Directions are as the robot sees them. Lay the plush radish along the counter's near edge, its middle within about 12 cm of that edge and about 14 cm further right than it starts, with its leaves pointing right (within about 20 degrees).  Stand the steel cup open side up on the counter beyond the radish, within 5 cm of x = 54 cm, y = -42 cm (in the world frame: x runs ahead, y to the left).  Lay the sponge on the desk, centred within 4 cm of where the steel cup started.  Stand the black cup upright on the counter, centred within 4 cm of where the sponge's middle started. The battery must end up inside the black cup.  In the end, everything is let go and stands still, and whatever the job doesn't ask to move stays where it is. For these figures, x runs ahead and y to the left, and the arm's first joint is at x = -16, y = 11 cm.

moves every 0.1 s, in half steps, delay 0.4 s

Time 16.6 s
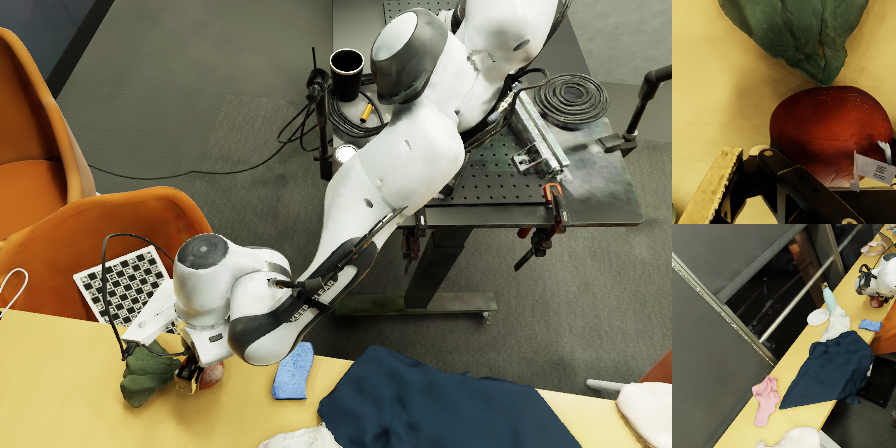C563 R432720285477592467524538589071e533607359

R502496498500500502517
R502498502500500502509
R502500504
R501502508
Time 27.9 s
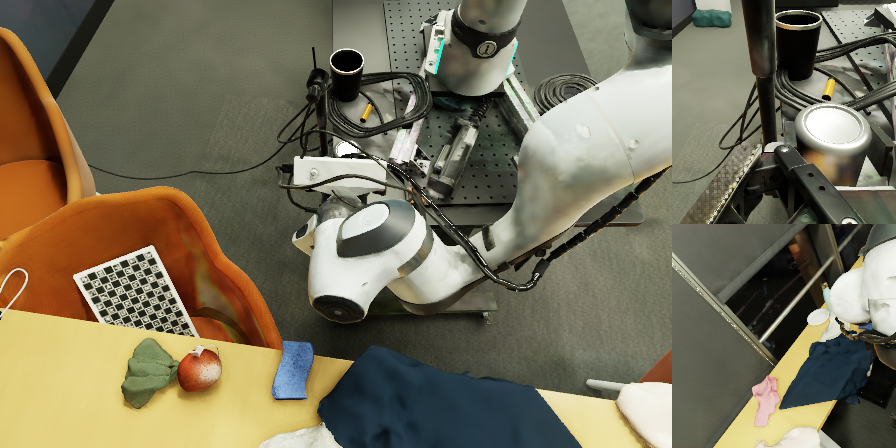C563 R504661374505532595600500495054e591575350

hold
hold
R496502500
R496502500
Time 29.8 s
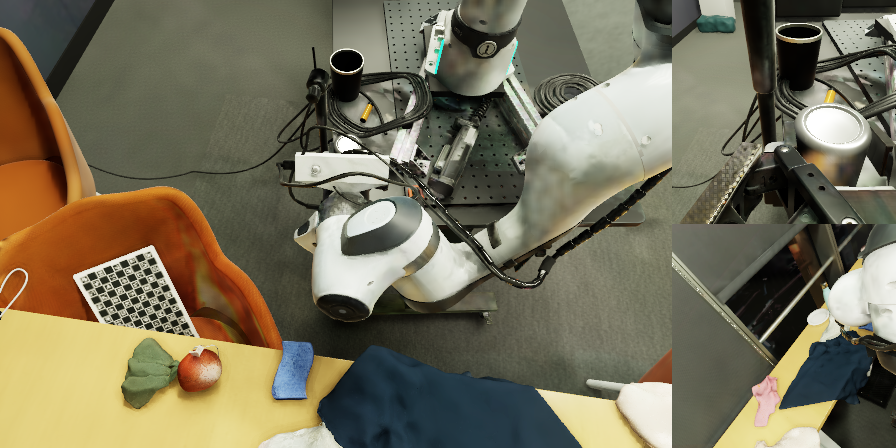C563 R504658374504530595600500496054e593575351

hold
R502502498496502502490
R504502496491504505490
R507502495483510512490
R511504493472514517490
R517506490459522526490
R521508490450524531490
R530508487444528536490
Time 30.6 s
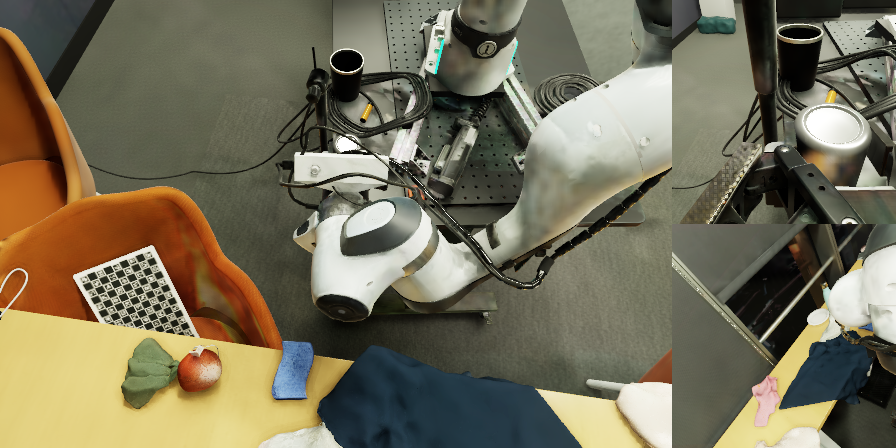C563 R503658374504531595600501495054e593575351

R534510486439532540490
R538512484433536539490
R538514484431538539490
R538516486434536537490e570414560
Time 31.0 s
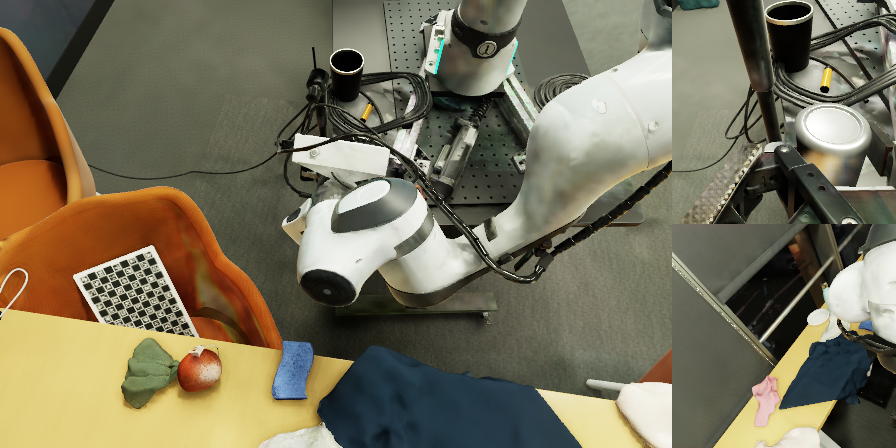C563 R503658372509545589598510486054e595572352

R536518486436536535490e570422562
R532518487438532533490
R527518489442530534490
R525518489442528534490
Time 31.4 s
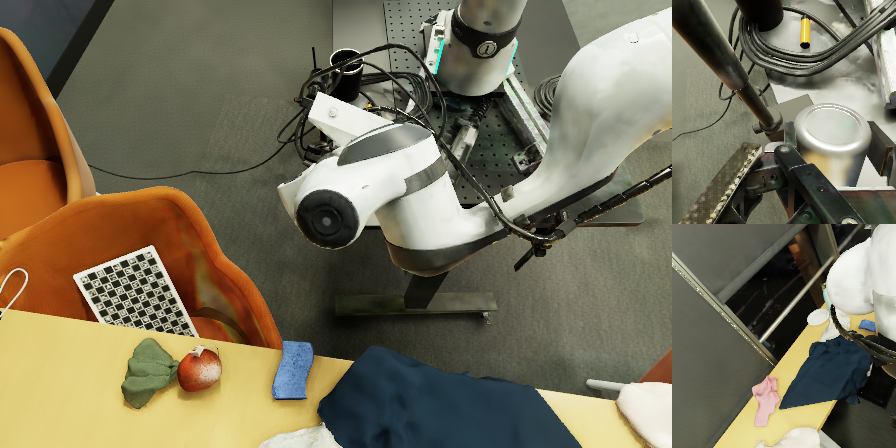C563 R505659369510571570592520466054e602564357

R524518486440526534490
R522516486438524535490
R521514488436522537490
R521512492436518537490
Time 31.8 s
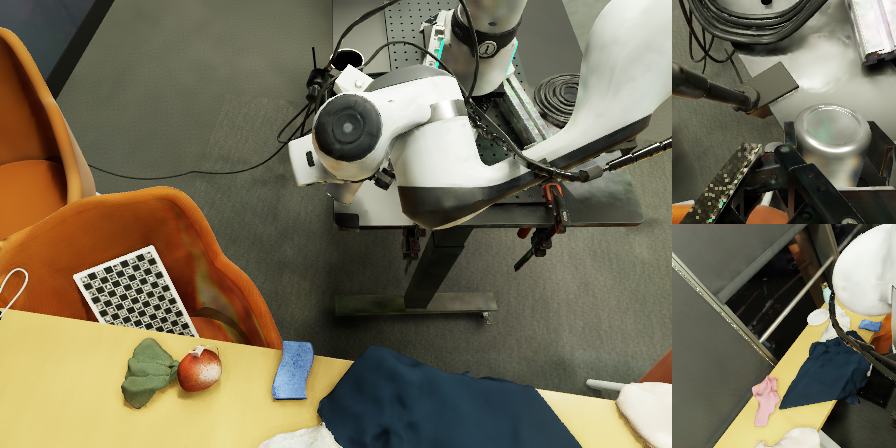C563 R508662365506589546583521448054e611557364

R518510498438514537490
R515510508444512534490
R510508515448512531490
R504516521459510524490
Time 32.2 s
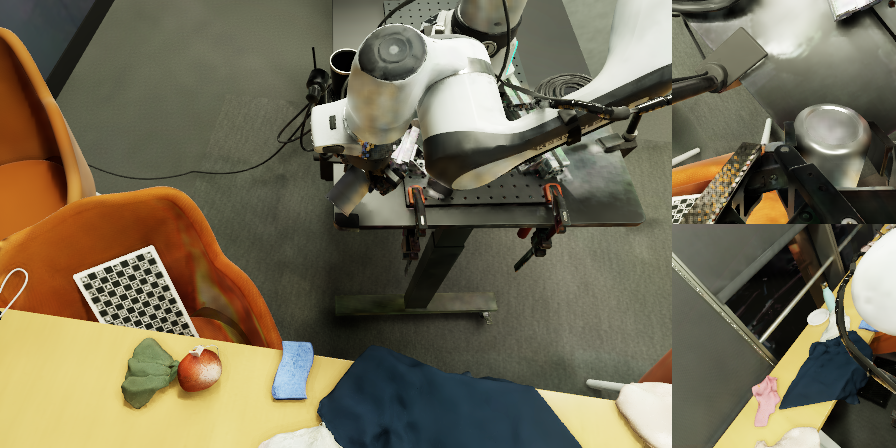C563 R510665360493598516573516434054e621553373

R497524526468510519490
R491530527482508514490
R487534529495506511490
R481530528501506510490e484508476
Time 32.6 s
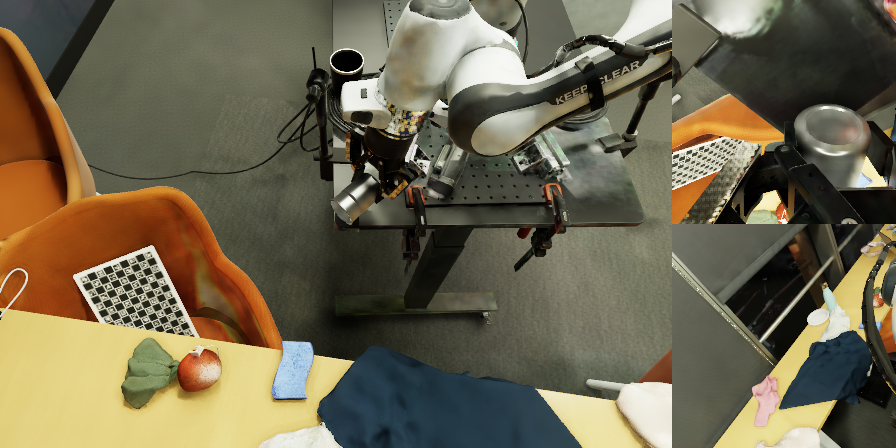C563 R513667356481597489569505427054e628551382

R477526526503506510490e483508474
R476518521501504510490
R476512519501504510490
R478506520501504512490
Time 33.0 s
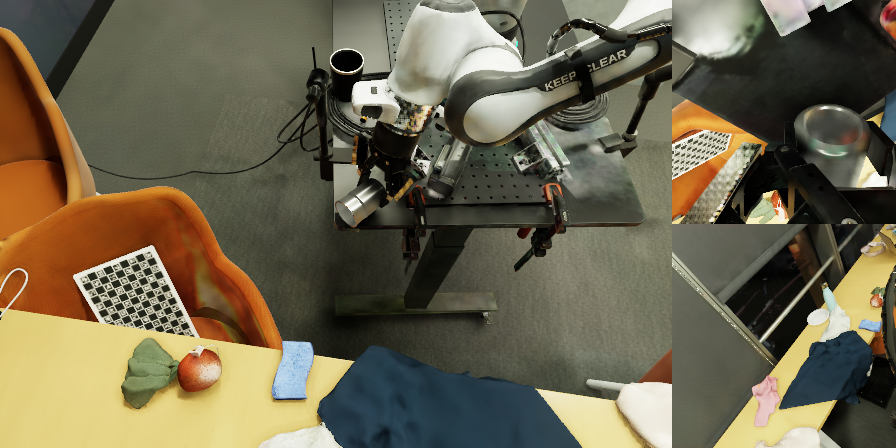C563 R515672356477594475567497426054e630553383

R479502522503504510490
R481500522503504510490e494496495
R481500524503504510490e492494495
R481500524503504510490
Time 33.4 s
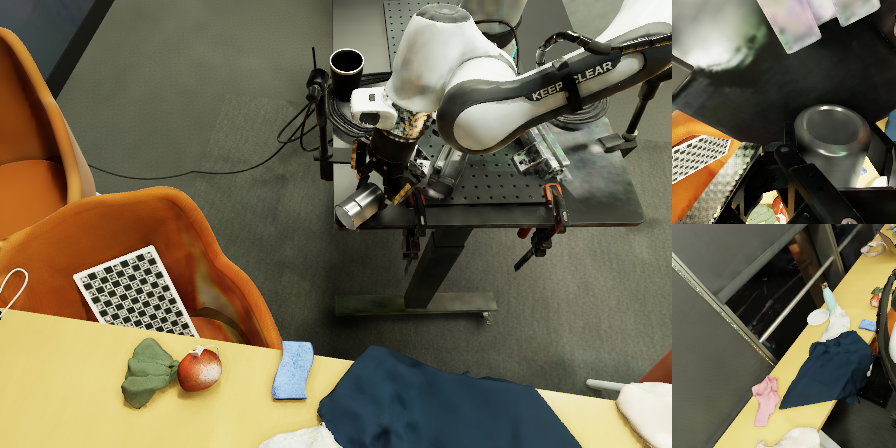C563 R515677356477594475567497426054e628555379

R483500524503506510490
R485500525503506508522
R490498521503504506522
R495498513502502504522
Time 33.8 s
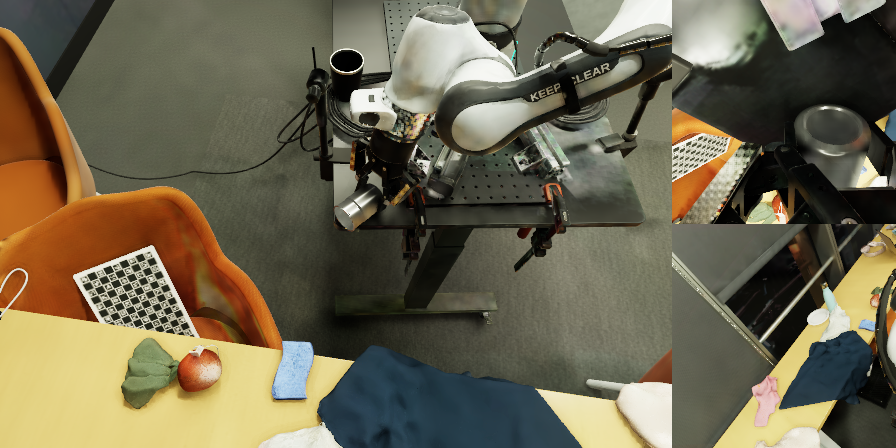C563 R514677356477594475567497426054e628555379

R497496508500502502515
R502496502500502500506
R504496500
R506498499
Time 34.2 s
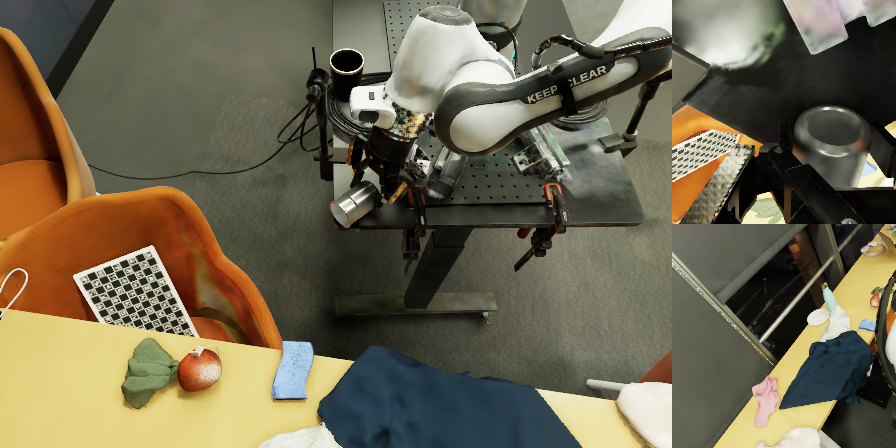C563 R512677358473593477566500425065e627555378

R506498499
hold
hold
hold
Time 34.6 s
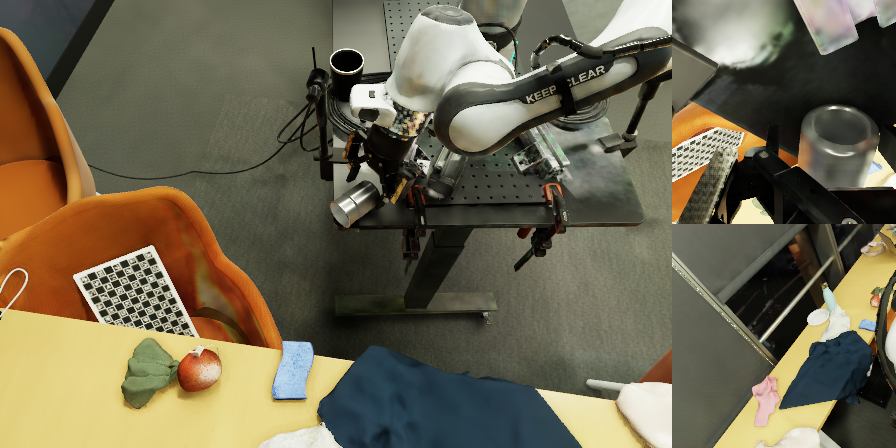C563 R512677359471593477565501424076e627555378

R498498504
R498498504
hold
hold
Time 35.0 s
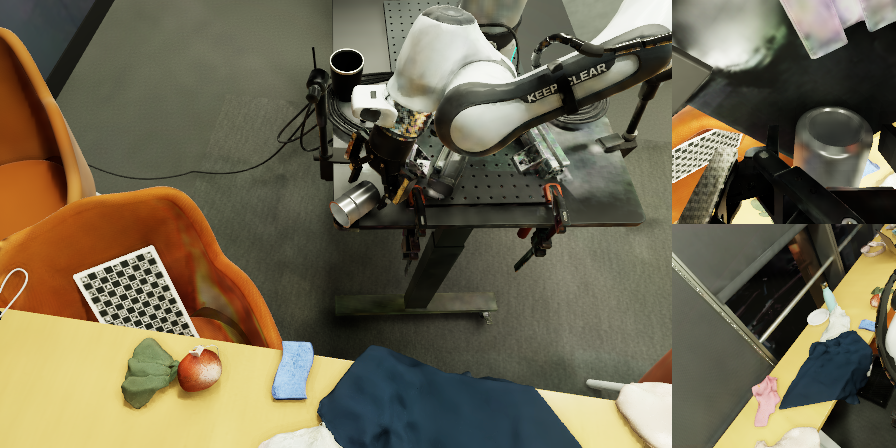C563 R512677358472593477565500424076e626554378

hold
hold
hold
hold
hold
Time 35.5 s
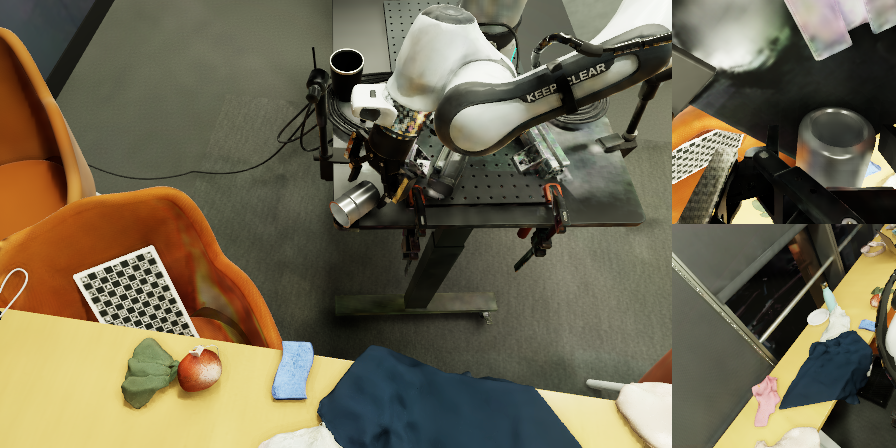C563 R512677359472593477565501424076e626554378

R500498496
R498496496502498498500
R497486490506496497500
R494480483509494495500
R491470471513492489500
R488464462518492486500e453448487
R485462454524492481500e442444478
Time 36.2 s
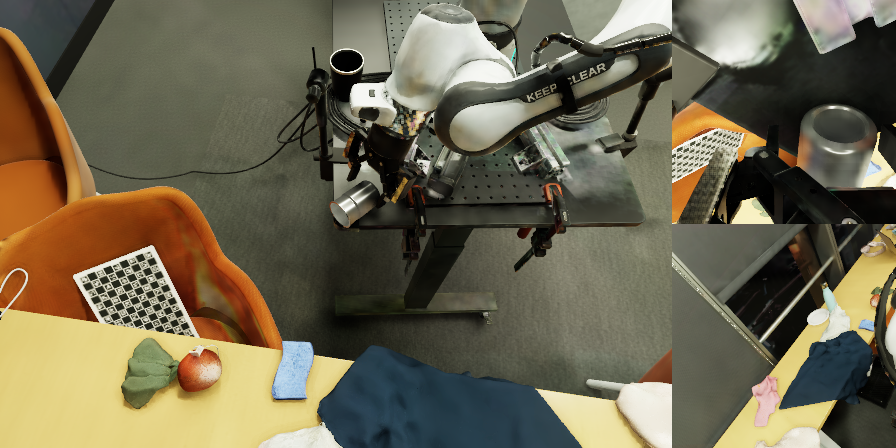C563 R512676359472594478566502425076e626553378

R483462450527492477500
R483470450531496473500
R485476452537498470500
R486488460540502468500
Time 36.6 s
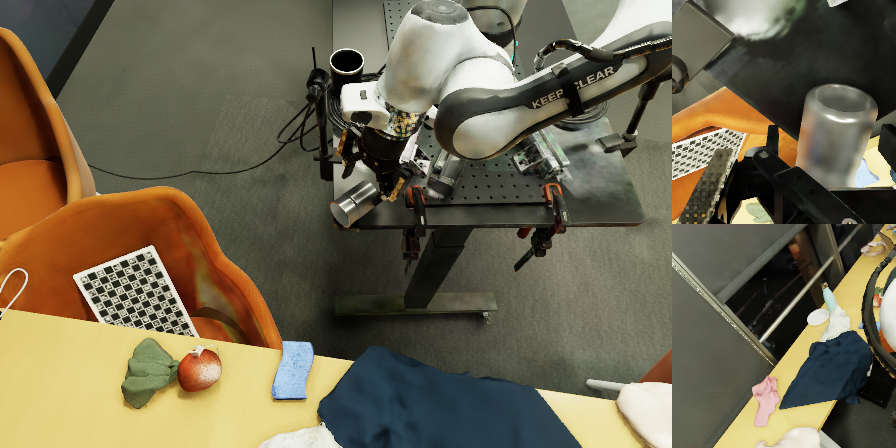C563 R509671357476596487570508429076e623549377

R487496468544506469500
R488506479542510468500
R489514487542512468500
R492524495540514468500
